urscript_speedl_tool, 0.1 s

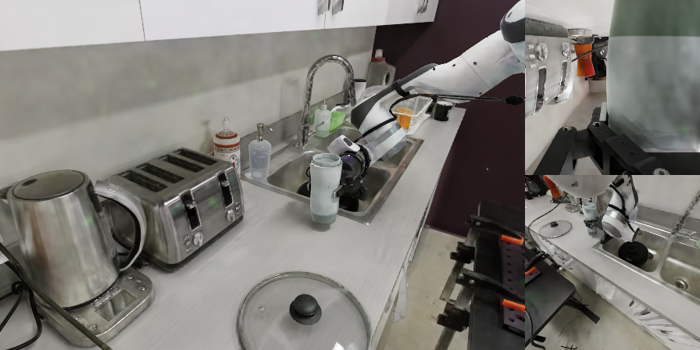R 162 411 713, -63 10 -77, 76 -8 -64, 73. Camera 703, 1 46 89, 100 -2 0

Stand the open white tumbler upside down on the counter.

speedl(in_tool([-0.055, 0.012, 0.013, -0.01, -0.02, 1.43]), a=5)
rq_move(159)
